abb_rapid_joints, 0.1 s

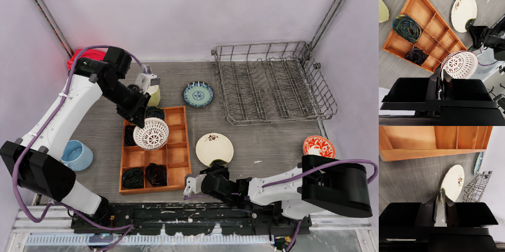R joints 75 83 17 15 35 -36, 173 -92 27, 69 36 -62, 67 -2 74, 14. L joints -19 92 93 -77 24 20, 260 155 226, 7 -45 -89, -67 -69 29, 4. Camera -114 -8 855, 50 1 -87, -1 -100 -2
T_ROB_R: MoveAbsJ [74.9,82.7,17.3,15.1,35.4,-36.1], vmax, fine, tool0;
T_ROB_R: g_MoveTo 14.0;
T_ROB_L: MoveAbsJ [-19.5,91.9,92.6,-77.3,23.7,20.0], vmax, fine, tool0;
T_ROB_L: g_MoveTo 4.4;

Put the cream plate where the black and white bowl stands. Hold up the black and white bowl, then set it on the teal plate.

T_ROB_R: MoveAbsJ [75.3,82.4,17.9,13.1,35.6,-35.8], vmax, fine, tool0;
T_ROB_R: g_MoveTo 18.6;
T_ROB_L: g_MoveTo 0.0;
